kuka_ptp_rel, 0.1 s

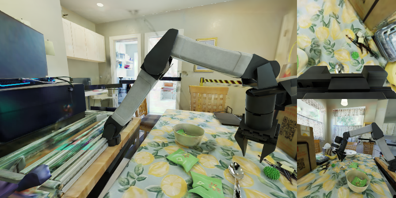R joints -5 125 107 -57 -18 -54, 462 -19 82, 27 29 -92, 78 -63 2, 35. Camera 216 -388 316, -18 96 -19, 98 19 0

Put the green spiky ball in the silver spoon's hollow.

PTP_REL {A1 0.43, A2 0.99, A3 1.64, A4 0.32, A5 1.23, A6 4.21}
GRIP(44.0)
